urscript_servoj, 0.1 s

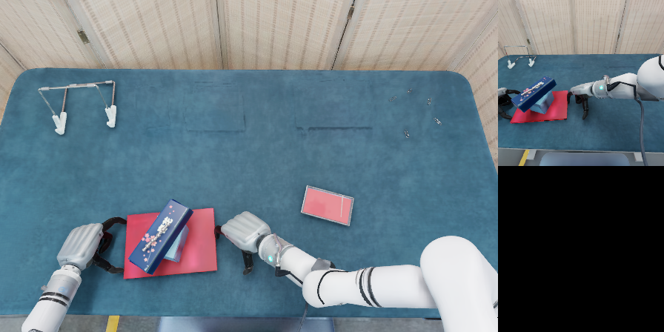R joints 67 -98 11 -84 -28 30 -42, 327 26 20, -52 43 -74, 75 64 -17, 104, tips -23 69 135, -35 161 136, -34 87 88, -48 86 75, -63 84 62. L joints -21 -85 -2 -78 64 57 -21, 346 301 9, 4 -70 -71, 100 6 -1, 105, tips 13 72 134, 26 168 135, 35 91 91, 42 91 65, 60 93 55. Camera 202 -11 863, 39 0 -92, 0 -100 1
servoj([1.1623, -1.7190, 0.1864, -1.4605, -0.4966, 0.5200, -0.7244]) # right
rq_move(0) # right
set_thumb([-0.023, 0.069, 0.135]) # right
set_index([-0.035, 0.161, 0.136]) # right
set_middle([-0.034, 0.087, 0.088]) # right
set_ring([-0.048, 0.086, 0.075]) # right
set_little([-0.063, 0.084, 0.062]) # right
servoj([-0.3751, -1.4866, -0.0307, -1.3684, 1.1086, 0.9934, -0.3711]) # left
rq_move(0) # left
set_thumb([0.013, 0.072, 0.134]) # left
set_index([0.026, 0.168, 0.135]) # left
set_middle([0.035, 0.091, 0.091]) # left
set_ring([0.042, 0.091, 0.065]) # left
set_little([0.060, 0.093, 0.055]) # left

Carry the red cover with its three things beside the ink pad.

servoj([1.1637, -1.7299, 0.1924, -1.4571, -0.5093, 0.5080, -0.7210]) # right
set_index([-0.035, 0.161, 0.135]) # right
servoj([-0.3831, -1.4952, -0.0280, -1.3748, 1.1142, 0.9912, -0.3748]) # left
